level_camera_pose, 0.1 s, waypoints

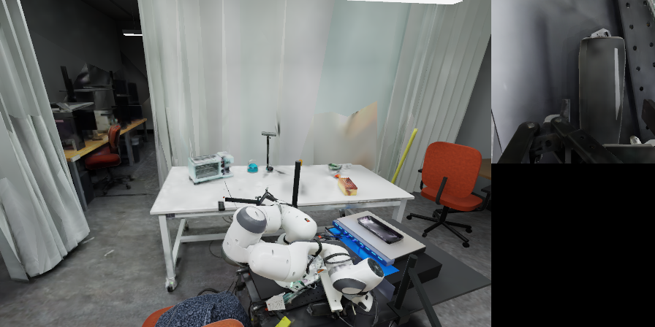R 353 927 729, -30 91 28, -9 -32 94, 74. Camera 926, 0 34 94, 100 0 0
R588732432470591528491468594074

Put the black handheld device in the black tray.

R586734432467591526488469594073
